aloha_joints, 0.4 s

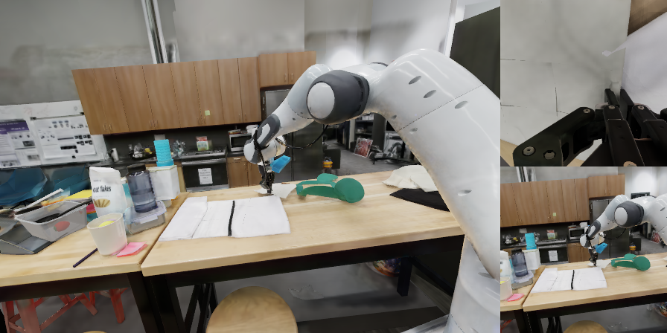R joints 24 35 -16 -89 0 130 -30, 717 113 46, 12 -13 -98, -65 74 -18, 9. Camera -107 413 411, 94 -24 -25, -27 -96 -9
[0.422, 0.618, -0.276, -1.561, 0.003, 2.273, -0.526, 0.10]

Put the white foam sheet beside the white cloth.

[0.423, 0.617, -0.276, -1.562, 0.003, 2.273, -0.526, 0.25]
